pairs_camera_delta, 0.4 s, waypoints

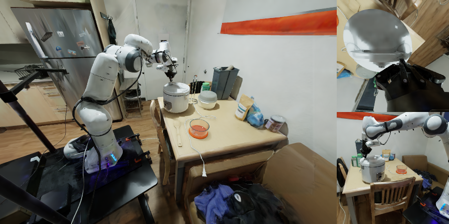R 29 -319 1163, 19 70 69, -69 -40 60, 0. Camera 675, 0 -83 -56

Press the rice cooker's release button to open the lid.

position x=-4 y=+10 z=-4 rotation rx=+0.2 ry=+0.2 rz=+0.0 grip=+1
